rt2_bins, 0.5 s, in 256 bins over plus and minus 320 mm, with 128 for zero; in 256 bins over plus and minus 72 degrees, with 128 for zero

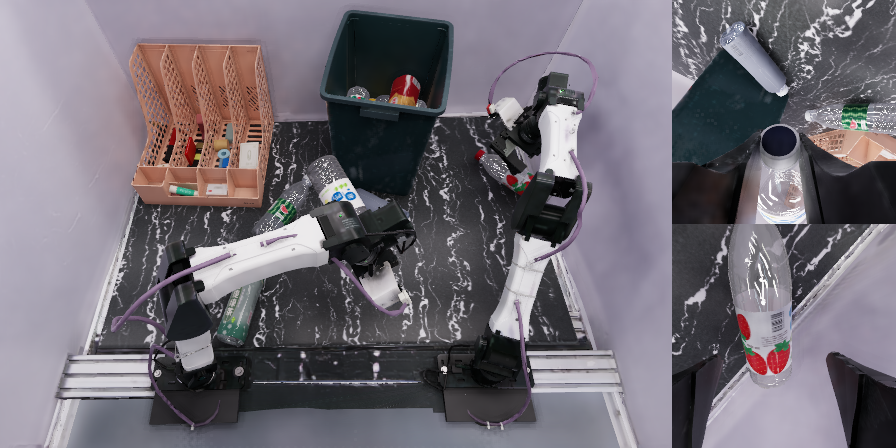R 512 -469 121, 35 2 -94, 68 -69 24, 88. L 221 -42 213, 36 -23 -90, -36 86 -36, 29. Camera -178 13 947, 51 0 -86, 0 -100 0

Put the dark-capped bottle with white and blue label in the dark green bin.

0 128 128 128 128 128 128 0 152 110 182 82 106 139 255
